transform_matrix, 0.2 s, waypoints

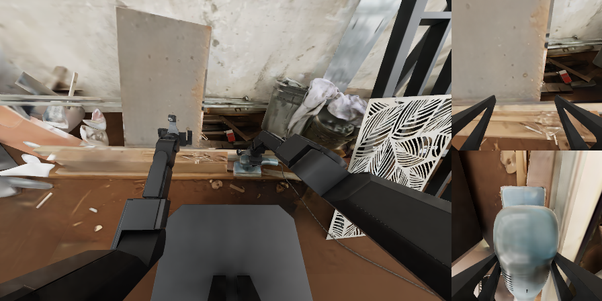R 548 -133 241, -8 7 -99, 100 -1 -8, 69. L 615 260 436, 85 7 -53, 0 -99 -13, 99. Base. Camera 219 25 939, 50 0 -87, 1 -100 0
right matrix: 0.011 0.997 -0.078 0.548 0.998 -0.006 0.070 -0.133 0.069 -0.078 -0.995 0.241; gripper: 0.069
left matrix: 0.534 0.003 0.846 0.615 -0.106 -0.992 0.070 0.260 0.839 -0.127 -0.529 0.436; gripper: 0.099
base: 0.000 0.000 0.000

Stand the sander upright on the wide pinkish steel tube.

right matrix: 0.010 0.997 -0.079 0.551 0.997 -0.005 0.072 -0.132 0.071 -0.079 -0.994 0.239; gripper: 0.027
